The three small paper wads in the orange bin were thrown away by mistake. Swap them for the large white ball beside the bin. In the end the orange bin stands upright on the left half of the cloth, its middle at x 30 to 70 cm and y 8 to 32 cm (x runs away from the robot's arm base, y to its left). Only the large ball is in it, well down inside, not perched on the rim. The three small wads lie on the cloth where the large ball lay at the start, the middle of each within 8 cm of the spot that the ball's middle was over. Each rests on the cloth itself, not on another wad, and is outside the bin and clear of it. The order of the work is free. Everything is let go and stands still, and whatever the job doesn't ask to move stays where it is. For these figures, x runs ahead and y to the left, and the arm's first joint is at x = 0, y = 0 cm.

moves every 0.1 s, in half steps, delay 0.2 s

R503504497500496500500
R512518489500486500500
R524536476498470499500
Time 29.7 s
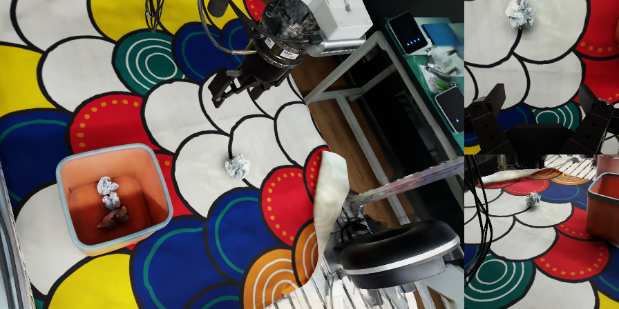C556 R546617342501600504589497546087

R537554465498456499500
R545568459498446499500
R552578457498440499500
R556582458496438499500
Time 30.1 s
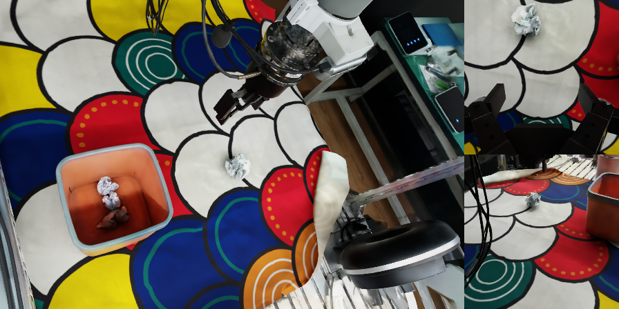C556 R551624337501600503578498563087

R557584462496438501500
R553582468498442501500
R547572474498448501500
R536558483500460500500
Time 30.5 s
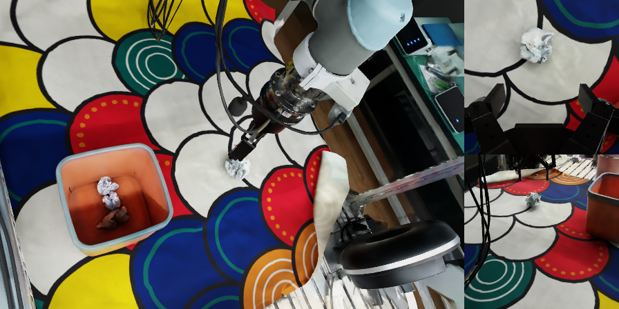C556 R561638330500600501548499588087

R524534490498474499500
R511516497500488500500
R504504499
hold
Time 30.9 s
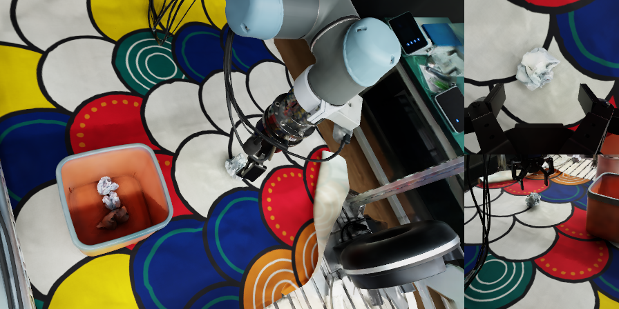C556 R566648327500600500526500597087

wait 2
R502532499
R504592501
R503616505
R500576506
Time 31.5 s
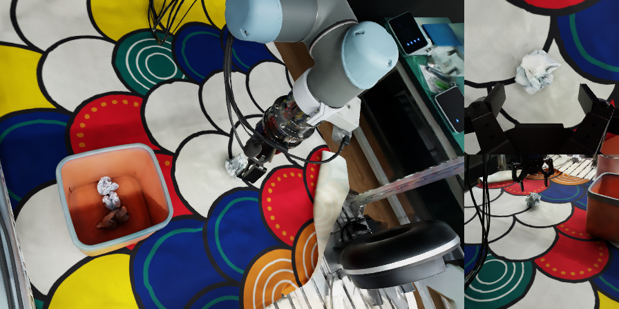C556 R567652326500600500525500597087

R501522502
hold
hold
hold
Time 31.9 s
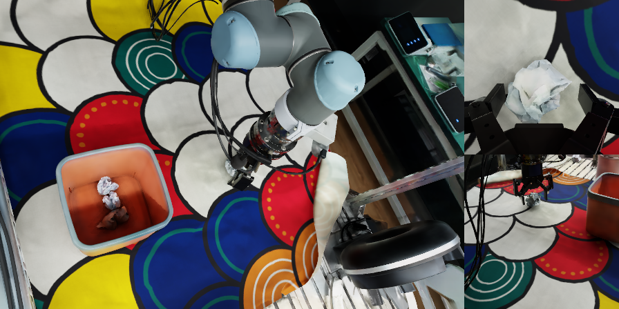C556 R567663327500600500525500597087

hold
R500500500500500500460
R500500500500500500460
R500500500500500500460
R500498500500500500460
R500498500500500500460
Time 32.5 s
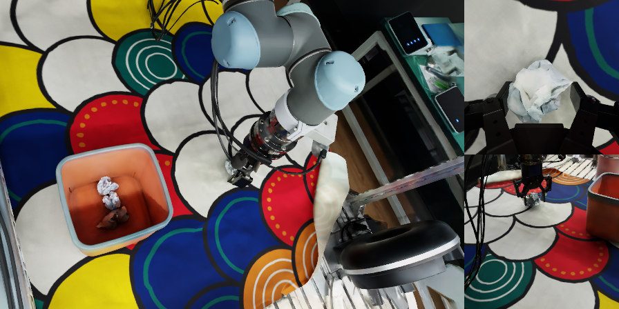C556 R567664327500600500525500597064

R500498500500500500460
R500498500500500500460
R500498500500500500460
R500486500500500500460
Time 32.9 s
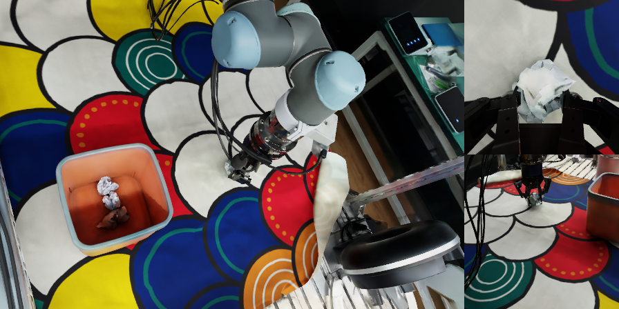C556 R567663327500600500525500597043

R500476500
R500466500
R500466500
R500476500
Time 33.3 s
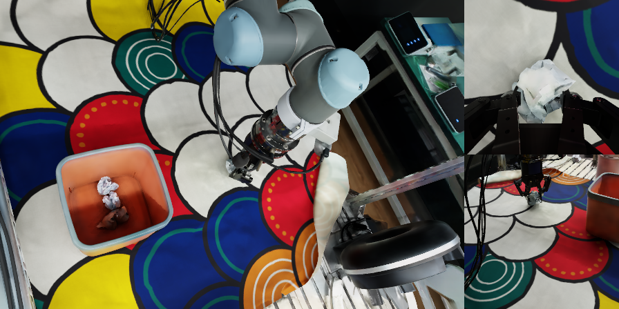C556 R567661327500600500525500597043

R500488500
R500496500
hold
hold
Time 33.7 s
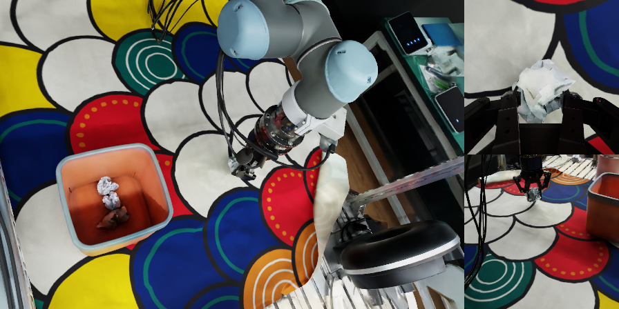C556 R567658327500600500525500597043

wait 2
R494498507500496500490
R476496526500488500490
R451494554500476500490
R428494581500464500490
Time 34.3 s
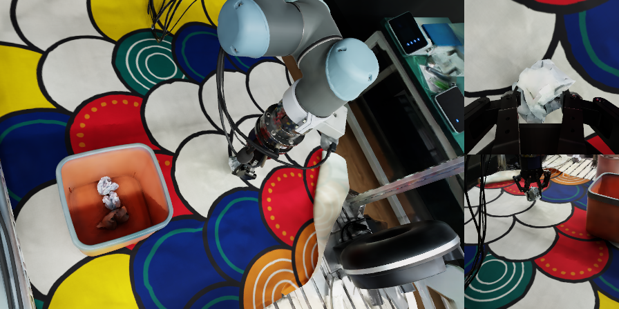C556 R567657328500600500524500597043

R417496601500456500490
R413504612500452500490
R417510613500454500490
R428516606500458500490
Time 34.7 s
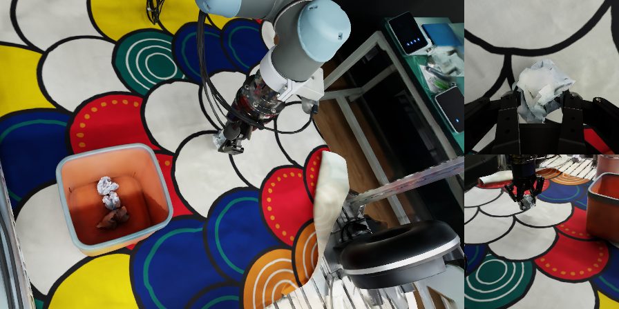C556 R556656340500600500504500600043

R443518588500468500490
R465516556500478500490
R485508525500490500490
R494504507
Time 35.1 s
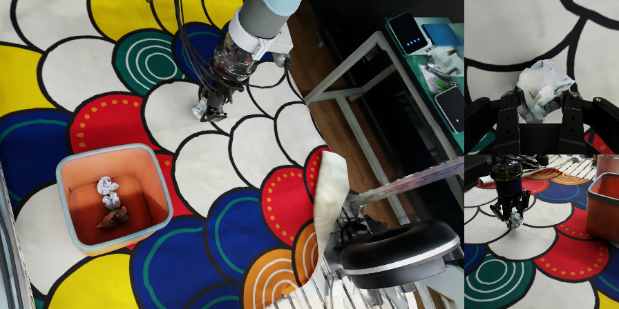C556 R542658361500600500476500597043

R498502501
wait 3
R500510500
R500524500
R500530500
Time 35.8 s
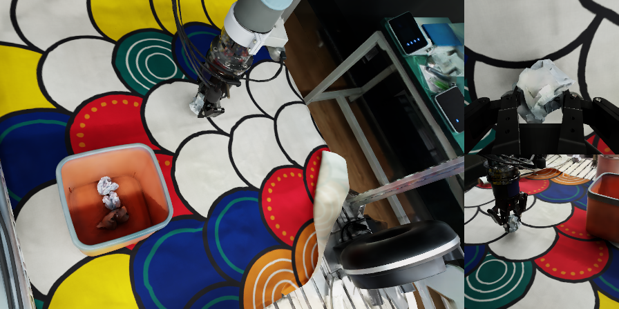C556 R541659363500600500473500596043

R499520502
R499508502
hold
hold
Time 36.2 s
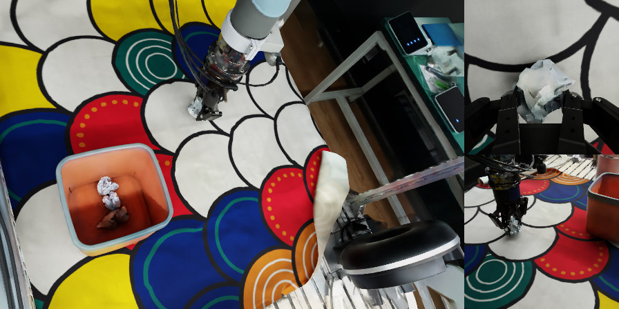C556 R541663363500600500473500596043

hold
R500502500500500500533
R500500500500500500533
R500500500500500500533
R500500500500500500526
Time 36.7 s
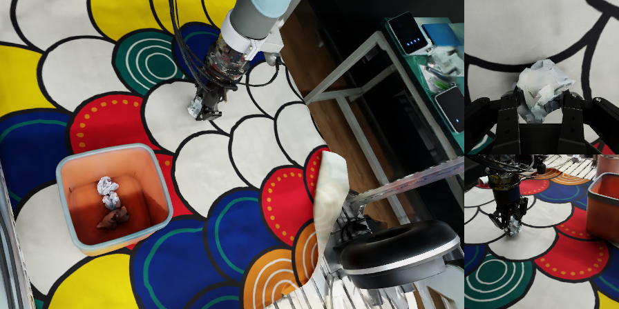C556 R541663363500600500473500596047

R500488500500500500514
R500474500
R500464500
R501464498
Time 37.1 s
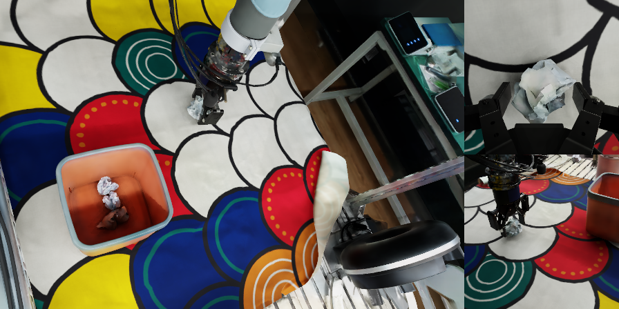C556 R541662364500600500473500596076

R501470498
R501468498
R501466498
R501464498
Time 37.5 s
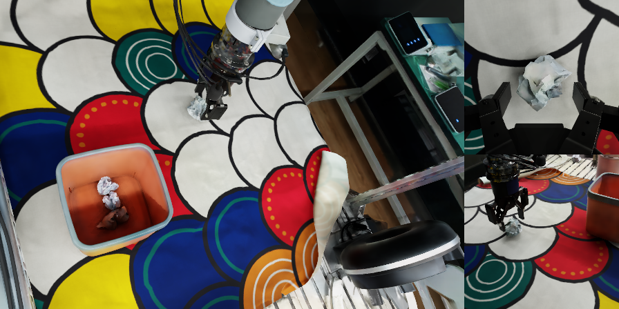C556 R541657364500600500473500596076

R501464498
R501470498
R501480498
R501492498
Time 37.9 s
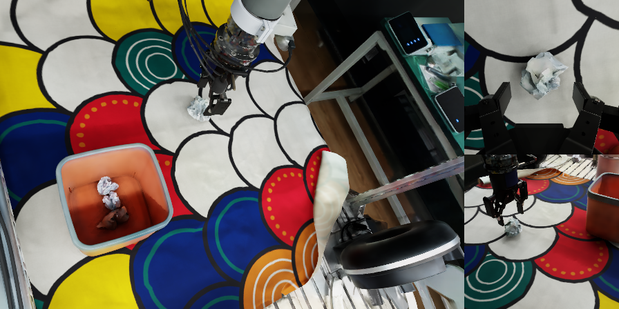C556 R541651364500600500473500596076

R501496498
R501496498
R501496498
hold
hold
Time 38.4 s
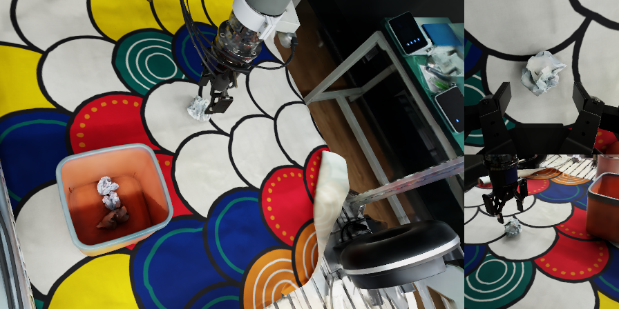C556 R541650363500600500473500596076

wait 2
R492498493499500504500
R472494475495498511500
R444486450491496522500
R417476426486492533500
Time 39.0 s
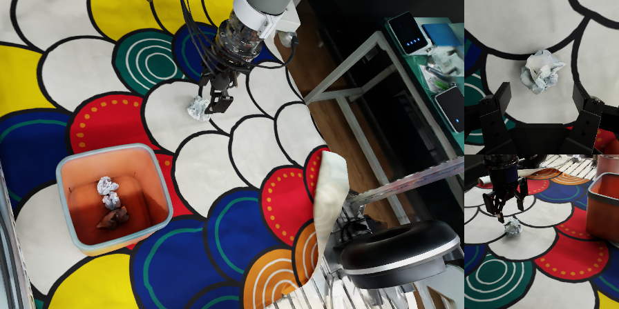C556 R540649362499600499473500596076

R400462408483490543500
R390446397482490549500
R390430391481490551500
R396418393481492551500
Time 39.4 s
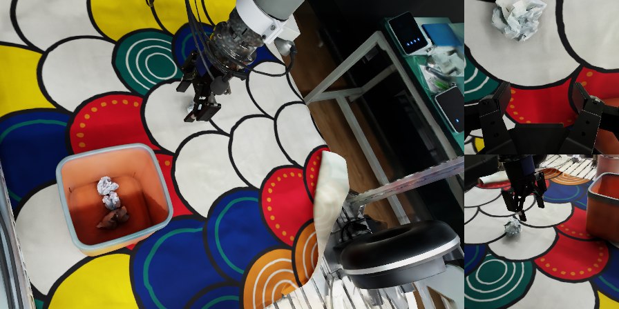C556 R524643349477597490468503595076

R410414403482492547500
R426418418484494541500
R445432438489496532500
R467456461494498521500
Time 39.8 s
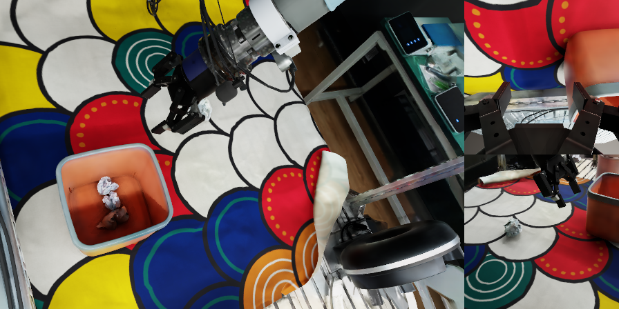C556 R506628330450583477463503593076

R489482482497498510500
R499498496
hold
hold
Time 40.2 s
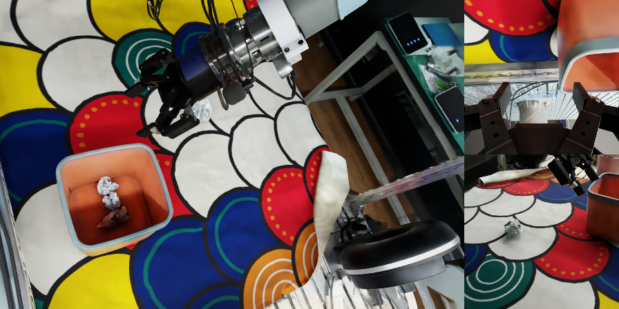C556 R500620323440575473461502592076

hold
R491504489498500506500
R470508460492498521500
R448510429486498540500
R439508418483496551500
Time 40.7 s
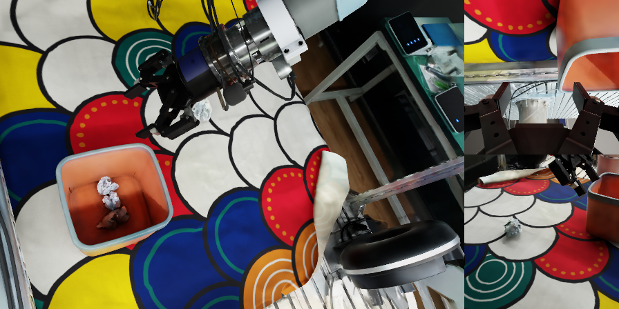C556 R499620322438574472461503592076

R445502430484498549500
R464500458487498536500
R486502483493500517500
R499504498
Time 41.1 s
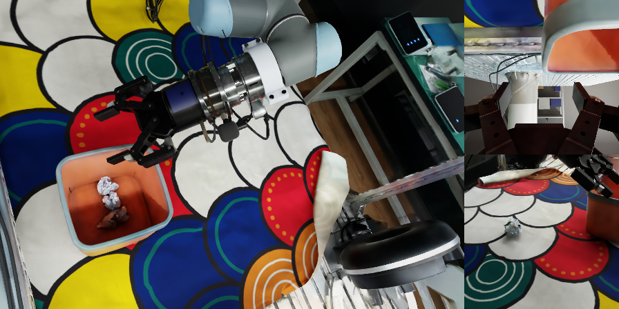C556 R489621309421550464459500591076

R500504500
R500504500
hold
hold
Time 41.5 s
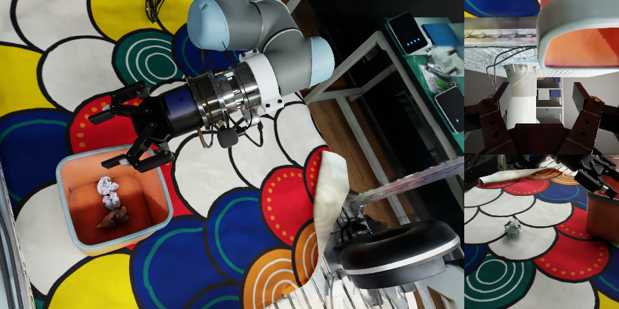C556 R488621307419545463459500591076

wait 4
R501524498
R501566498
R499582498
R498552499
R498516499
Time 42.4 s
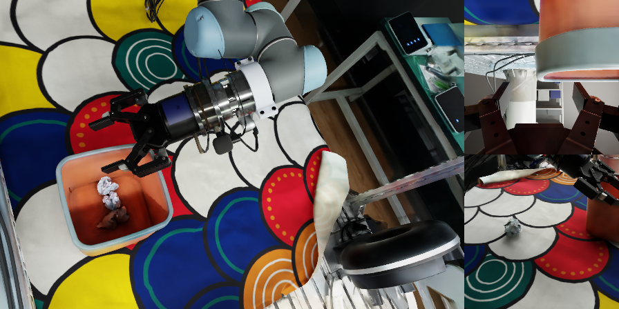C556 R488628307419545463459500591076

hold
hold
hold
R500498500502498501460
R500498500500498500460
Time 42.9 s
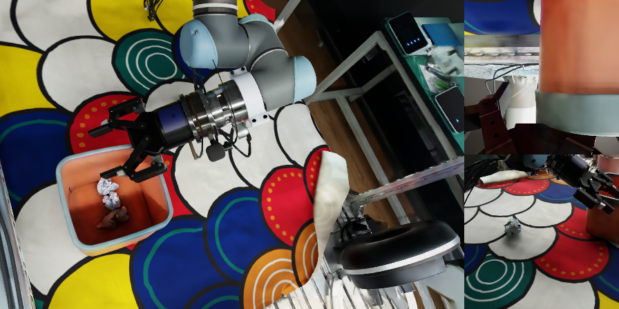C556 R488632307419545463459500591076

R500500500500500500460
R500498500498500499460
R500496500500500500460
R500498500500500500466
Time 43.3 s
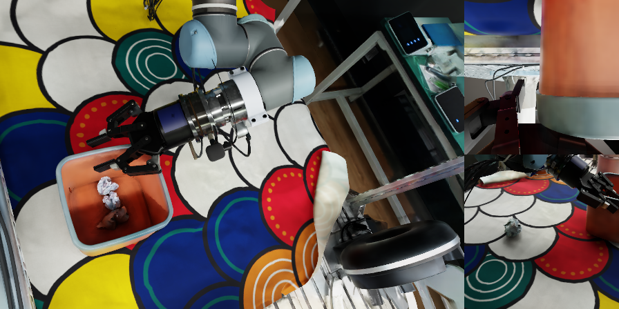C556 R488633307419546463458500591045

R500498500500500500480
R501498498500500500490
R501498498500500500490
R499500502500500500490
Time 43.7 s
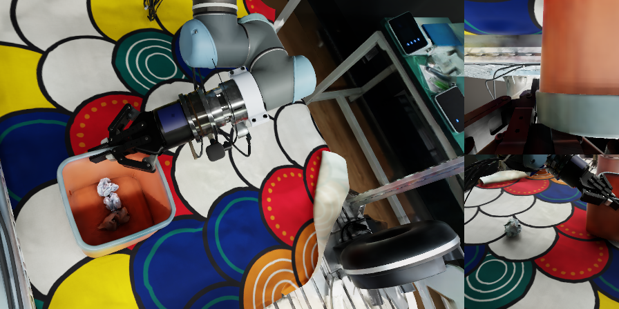C556 R488632307419546463458500591010

hold
hold
hold
hold
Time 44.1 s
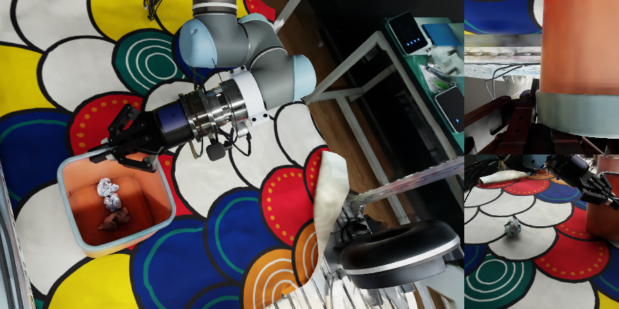C556 R488632307419546462458500591010

R500488500
R501476498
R501466498
R501466498
R500466500
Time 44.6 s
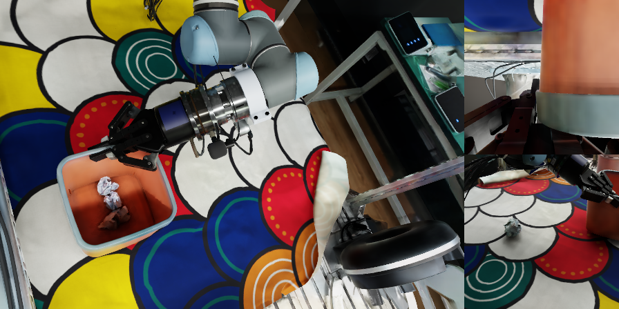C556 R488630307419546463458500591010

R500468500
R500480500
R500492500
hold
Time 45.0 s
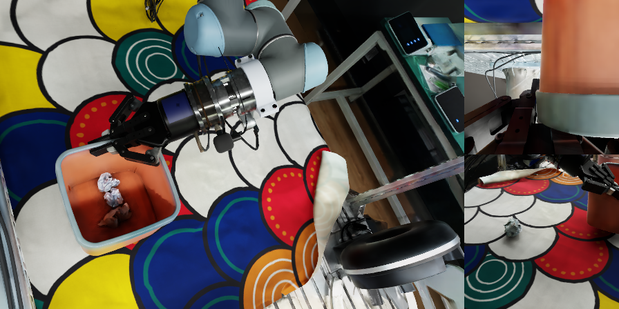C556 R488624307419546463458500591010

hold
R536500504503494497490
R627498520508478488490
R742494556515458475490
R817488605524442467490
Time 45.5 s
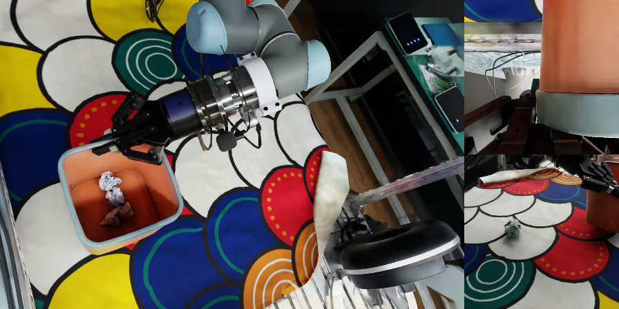C556 R492624308421547461456499590010

R715490583519460478490
R699486610521462479490
R682486628520464481490
R685484637520462481490
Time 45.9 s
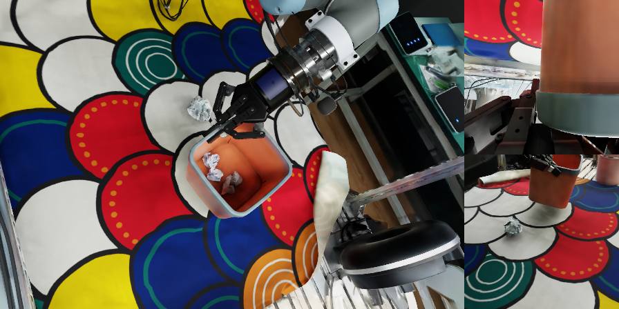C556 R536622322443564449432498574010

R580492567509482492490
R518498516
hold
hold
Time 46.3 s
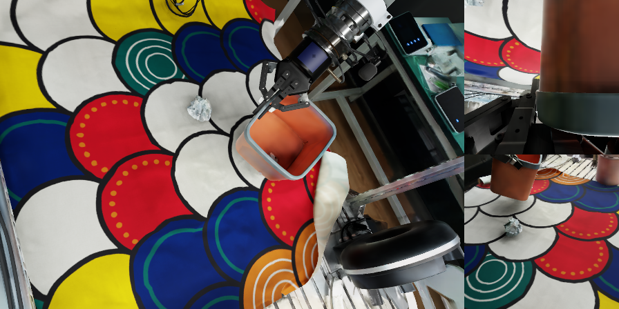C556 R561620340458573446420499561010

hold
R499504502511504491490
R501508502523508480490
R501512502530510469490
R503514503530508469490
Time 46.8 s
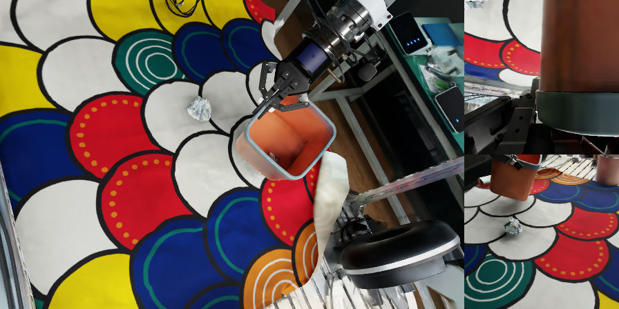C556 R561620341460576450421499562010

R501518502530508469490
R504520501531508472490
R502526501530510469490
R504528501529510471490
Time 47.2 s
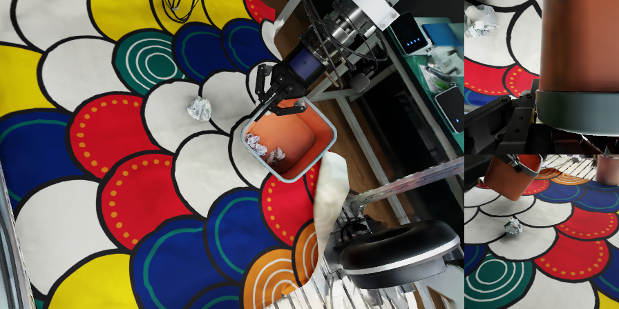C556 R561623341474591468425502566010

R501534502529510471490
R504532501529508473490
R502524501520506481490
R502524501518506482490
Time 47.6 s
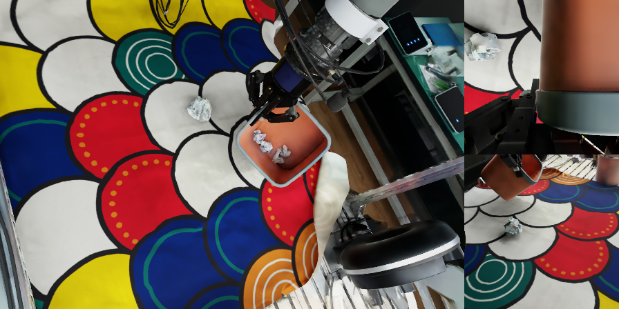C556 R562628342490599487430503571010

R501528502520506481490
R502530501520506481490
R503530503520506481490
R504530501520506481490
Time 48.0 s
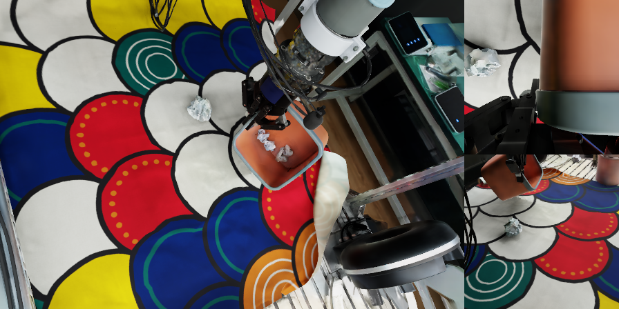C556 R562633342503600500433502574010

R502532501521506479490
R502532501520506481490
R502532501520506481490
R501536502520506481490
